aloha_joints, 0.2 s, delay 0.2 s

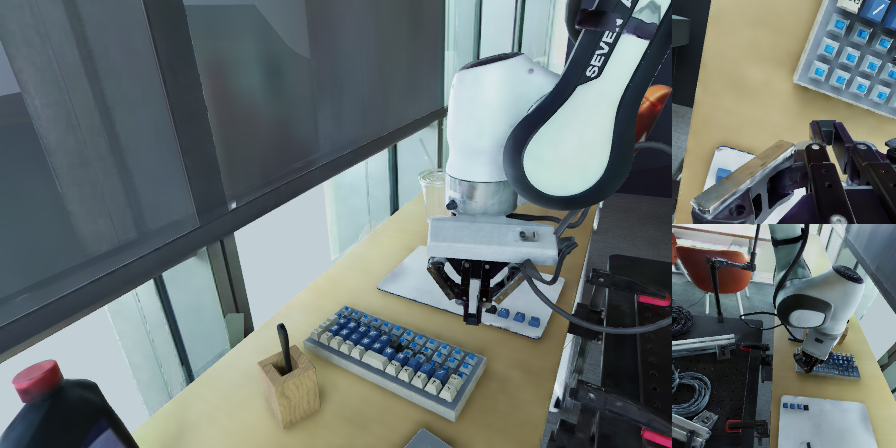R joints 12 27 -4 -135 4 163 77, 497 63 72, 2 -1 -100, 95 32 1, 14. Camera 352 557 450, 56 -72 -41, -81 -57 -9
[0.218, 0.470, -0.074, -2.365, 0.065, 2.850, 1.336, 0.16]

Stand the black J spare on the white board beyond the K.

[0.118, 0.512, -0.094, -2.288, 0.139, 2.798, 1.349, 0.00]
